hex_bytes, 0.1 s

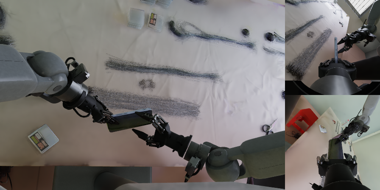R 207 713 114, -76 45 46, -11 -79 60, 81. L 142 711 111, 75 61 -26, 24 -61 -76, 13. Camera 850, 30 92 27, 95 -31 0

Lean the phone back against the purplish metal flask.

7E28017378008008000007E37F27F28058017F7FF2
